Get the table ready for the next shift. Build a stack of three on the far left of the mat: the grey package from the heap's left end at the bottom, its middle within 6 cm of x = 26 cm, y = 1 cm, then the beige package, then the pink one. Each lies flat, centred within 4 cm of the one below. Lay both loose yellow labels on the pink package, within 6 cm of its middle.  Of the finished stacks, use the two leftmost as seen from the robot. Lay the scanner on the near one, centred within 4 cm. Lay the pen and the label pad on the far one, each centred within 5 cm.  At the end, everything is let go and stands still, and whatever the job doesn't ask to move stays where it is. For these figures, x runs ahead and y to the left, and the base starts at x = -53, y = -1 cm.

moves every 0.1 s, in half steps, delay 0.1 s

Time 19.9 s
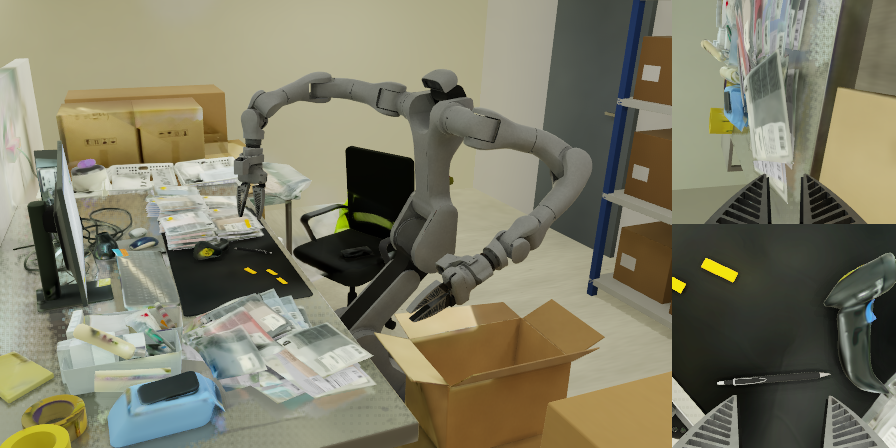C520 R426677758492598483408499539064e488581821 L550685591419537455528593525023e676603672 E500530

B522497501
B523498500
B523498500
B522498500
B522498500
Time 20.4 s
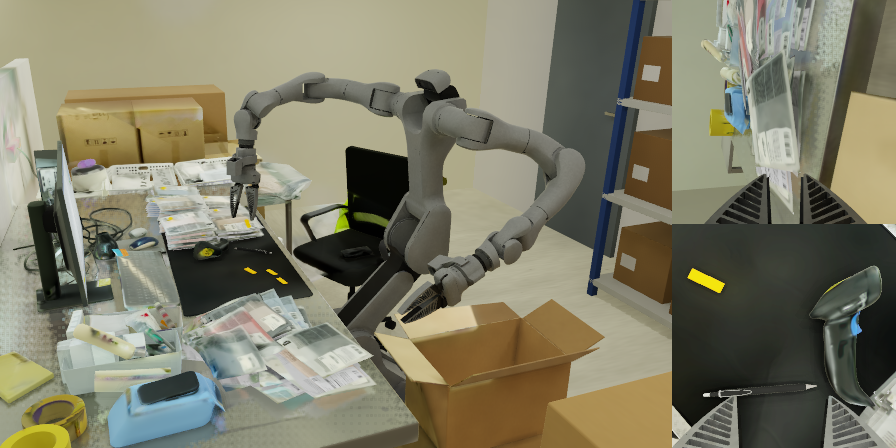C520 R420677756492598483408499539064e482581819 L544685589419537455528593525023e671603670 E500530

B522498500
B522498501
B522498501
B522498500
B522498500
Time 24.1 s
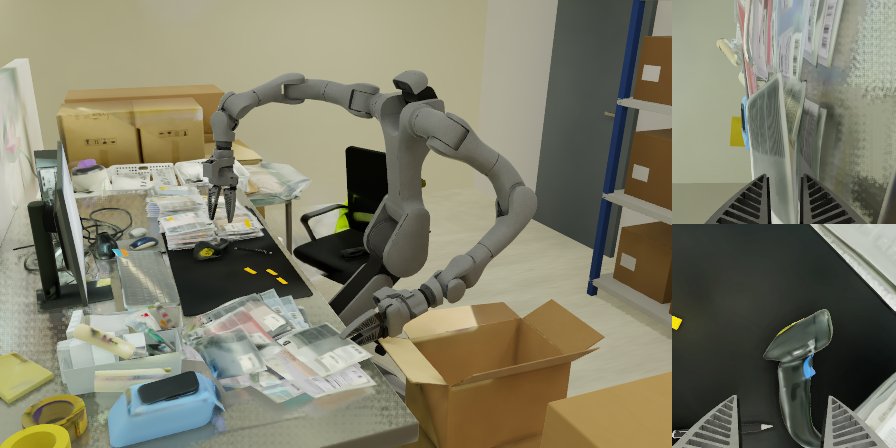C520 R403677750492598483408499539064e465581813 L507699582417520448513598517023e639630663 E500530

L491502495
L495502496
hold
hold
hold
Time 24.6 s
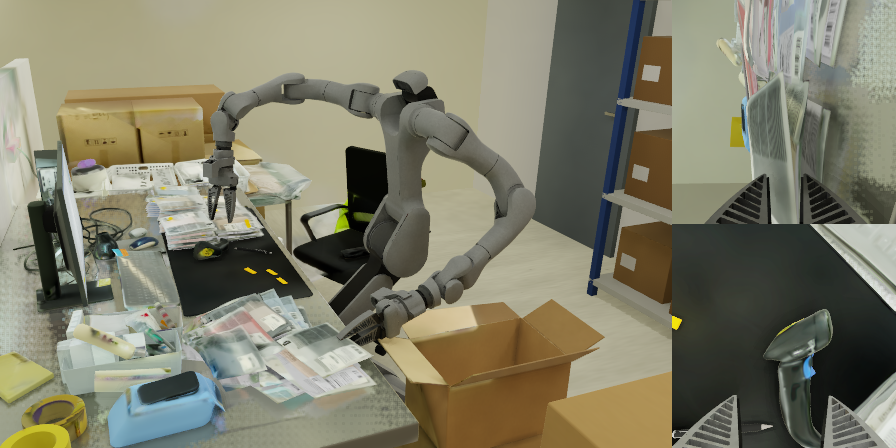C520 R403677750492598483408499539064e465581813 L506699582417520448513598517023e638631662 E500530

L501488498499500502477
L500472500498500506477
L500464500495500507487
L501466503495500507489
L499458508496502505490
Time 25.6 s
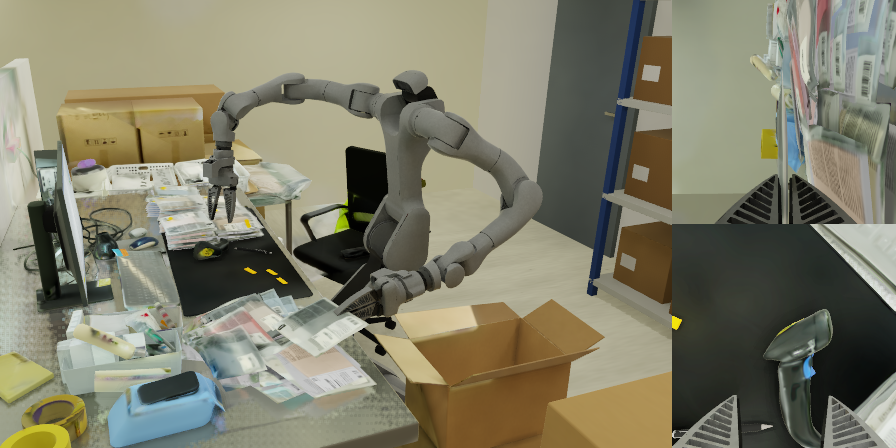C520 R403677750492598483408499539064e465581813 L503681585414513451509599511006e643626664 E500530

hold
hold
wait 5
L479496522498504499494
L460492545499510497494
L449490556499512497494
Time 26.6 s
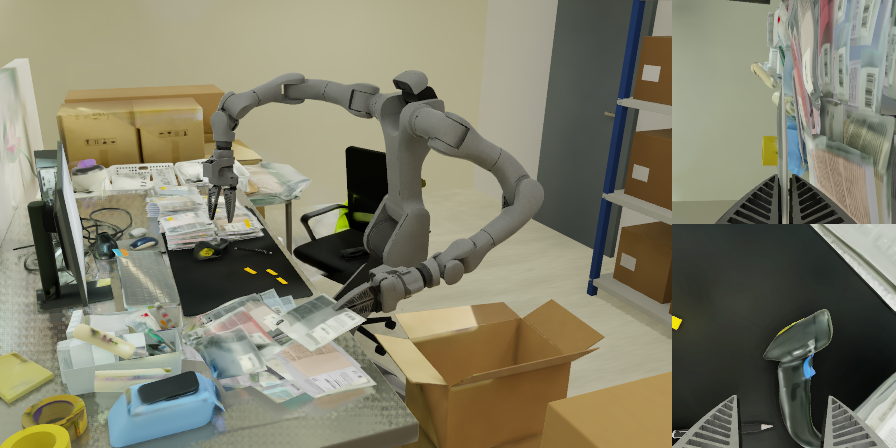C520 R403677750492598483408499539064e465581813 L501680589412514454510599511006e643625663 E500530

L469492531498506499494
L467492531496506499494
L459494542496508499494
L448488553496512499494
L468492529498506499494
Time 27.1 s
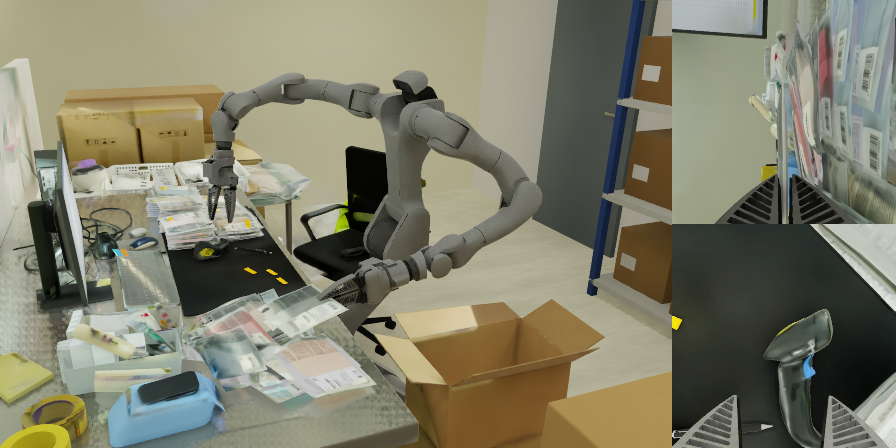C520 R403677750492598483408499539064e465581813 L491678600409515461512599509006e641627662 E500530

L467492531498506499494
L458496544496508499494
L448490553496510499494
L466492528
L466492528498504499494
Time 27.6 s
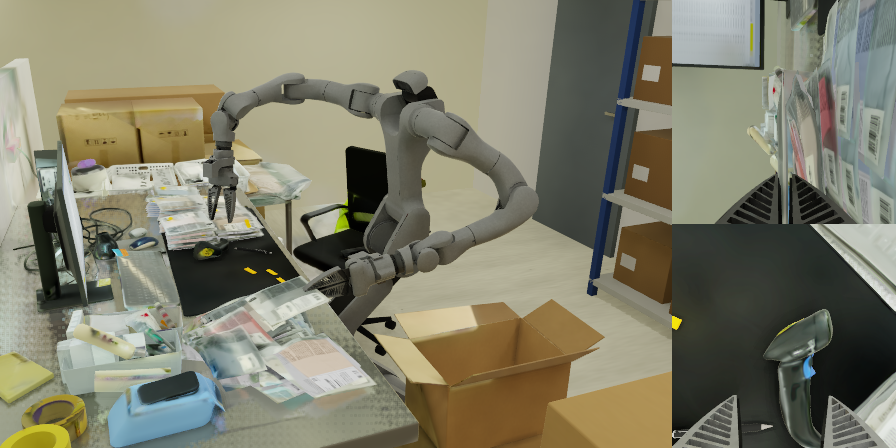C520 R403677750492598483408499539064e465581813 L481677611407516467514599507006e638630661 E500530

L457498542498504499494
L449492552498506499494
L469492527e485514490
L467492526497504501494
L457496542498506499494
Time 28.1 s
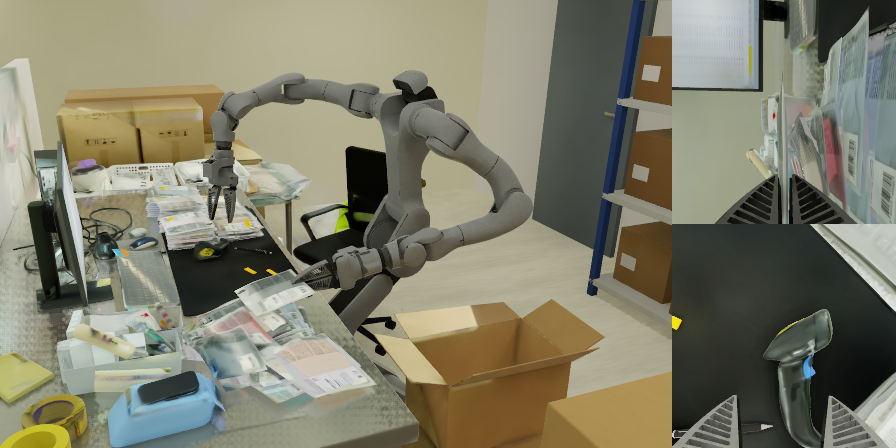C520 R403677750492598483408499539064e465581813 L472677622405517472516599506006e634635660 E500530

L449496552498506499494
L467492526
L468492524497502501494
L458496540498504499494
L447494551498506499494
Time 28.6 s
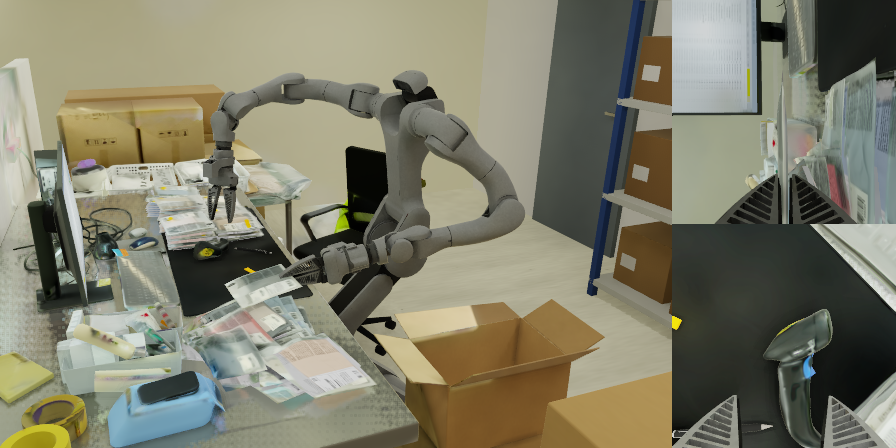C520 R403677750492598483408499539064e465581813 L462678633404518477518598505006e628640659 E500530

L467492526
L468496524499502502494
L458502540498504499494
L448502549498506499494
L466498524
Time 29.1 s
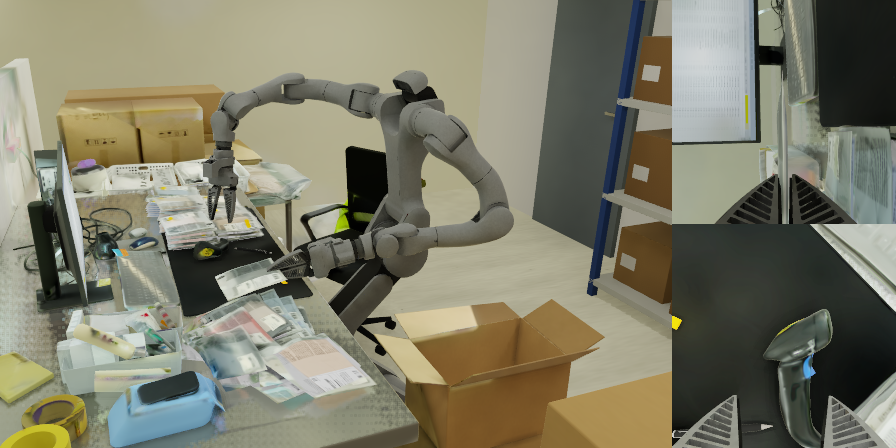C520 R403677750492598483408499539064e465581813 L452678645403519482518598504006e620646660 E500530

L468506522498502499494
L458516538499504497494
L448516547
L448520543498504499494
L451526541499504497494e448524498
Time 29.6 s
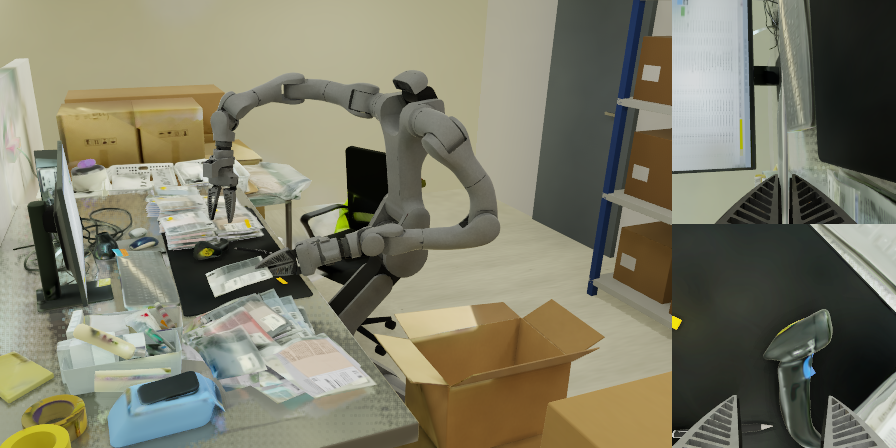C520 R403677750492598483408499539064e465581813 L442682655403520485520598503006e611652661 E500530

L451530541499504497494
L469514521
L469516521498502499494
L460526532499504497494
L456530539
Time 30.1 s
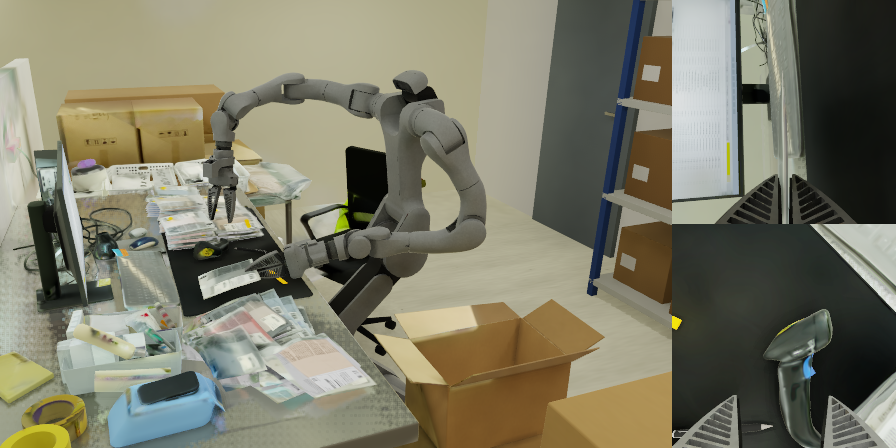C520 R403677750492598483408499539064e465581813 L433689665403523489523597503006e601656662 E500530

L468516524
L474514518500502500494
L477514517
L477514521
L481510516
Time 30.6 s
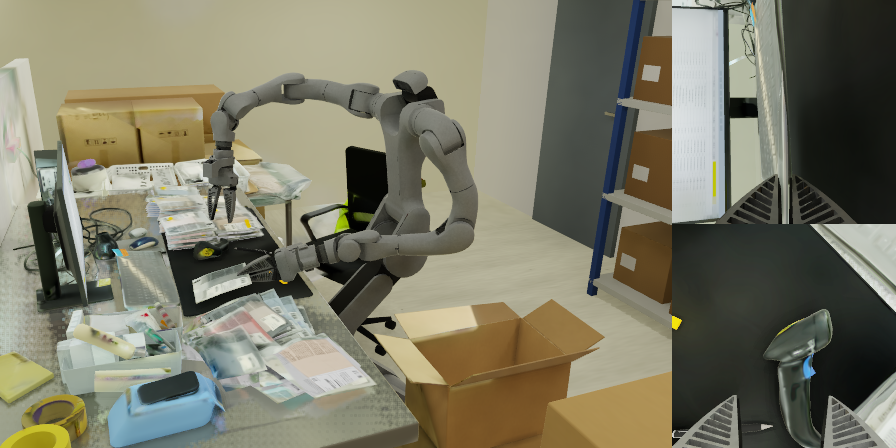C520 R403677750492598483408499539064e465581813 L427695671403524491524597503006e594659664 E500530

L486508510498502499494
L489504507
L493506506
L495510507
L495508509
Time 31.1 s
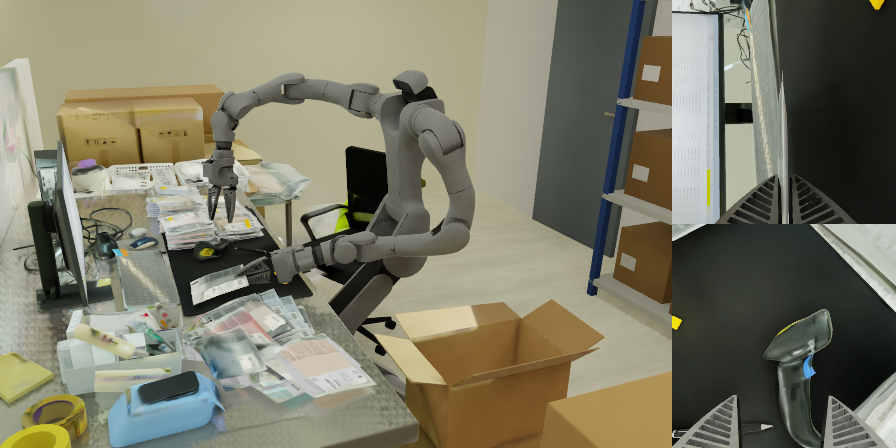C520 R403677750492598483408499539064e465581813 L425697672403525492524597502006e591659665 E500530

L495506509
L493506506
L495504502
hold
L498496499
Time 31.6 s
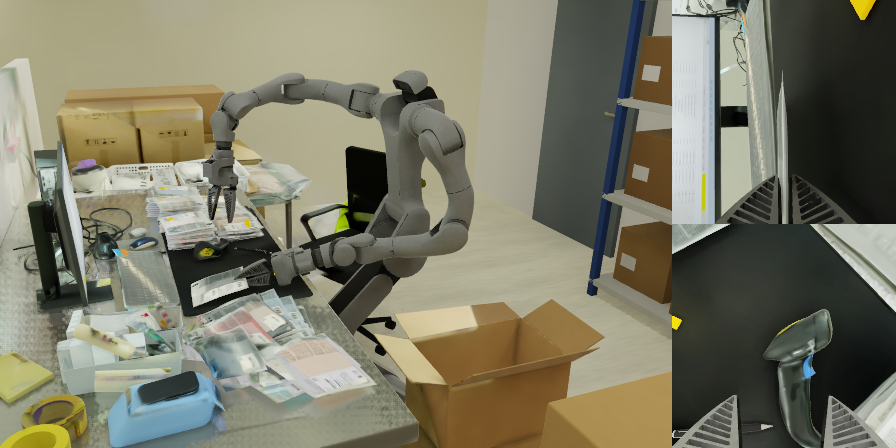C520 R403677750492598483408499539064e465581813 L425699674403525492525597502006e591659666 E500530

L498496499
L498496499
hold
hold
hold
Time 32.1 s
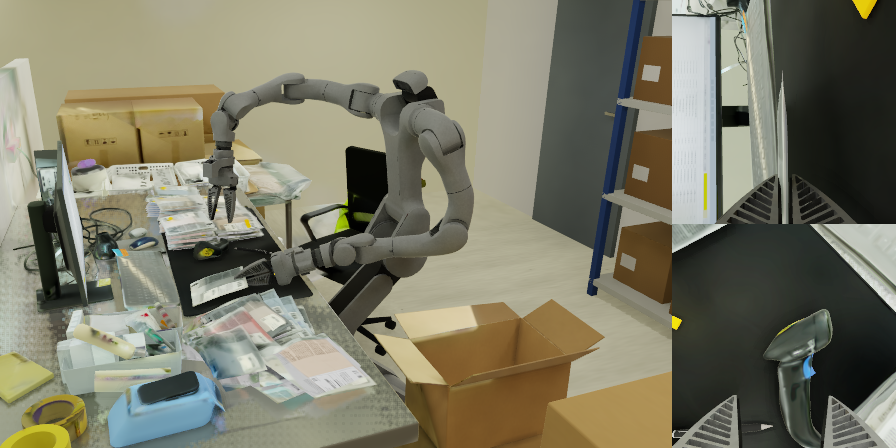C520 R403677750492598483408499539064e465581813 L424699674403524492524597502006e590660666 E500530

hold
L502510501501500485520
L504518500503500469520
L515514501503500469516
L523500502503500475500
L542498503501498485500
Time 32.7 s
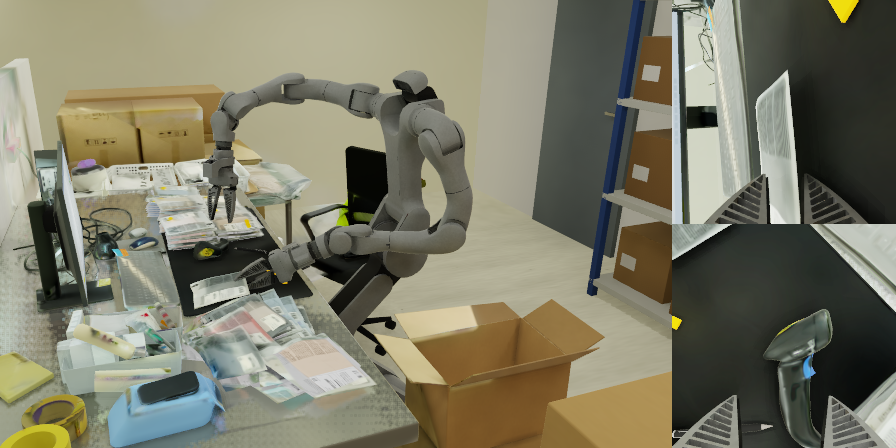C520 R403677750492598483408499539064e465581813 L427703674410544492544590504024e591659665 E500530

L553490500
L561472478501492496500
L561446450504486495500
L555430431507482494500
L551432425507482494500e528490489
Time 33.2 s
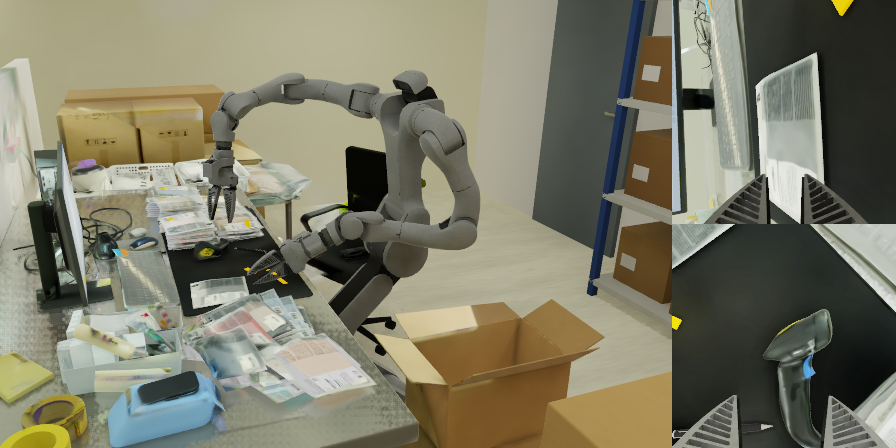C520 R403677750492598483408499539064e465581813 L440692666413547486547588510024e598658666 E500530

L542448428504484495500e517492487
L533468433504486495500
L531480439507486494500
L519488465505490498500
L518492462505490498500
